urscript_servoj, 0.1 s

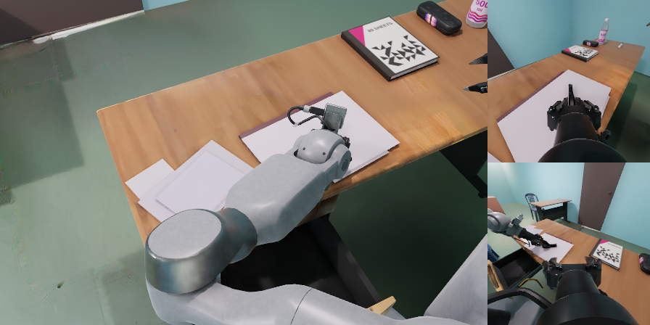R joints -132 51 110 122 49 -33 -51, 303 -456 195, 76 29 -58, 37 -93 3, 88. L joints -17 -73 73 -96 -88 22 -20, 474 -235 28, 34 -69 -64, -90 -44 0, 22. Camera 104 418 846, 44 -43 -79, -69 -72 0
servoj([-2.2999, 0.8988, 1.9237, 2.1276, 0.8634, -0.5777, -0.8949]) # right
rq_move(0) # right
servoj([-0.2900, -1.2806, 1.2730, -1.6753, -1.5405, 0.3850, -0.3430]) # left
rq_move(191) # left

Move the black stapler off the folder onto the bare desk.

servoj([-0.3282, -1.2659, 1.2433, -1.7112, -1.5870, 0.4260, -0.3595]) # left
rq_move(231) # left
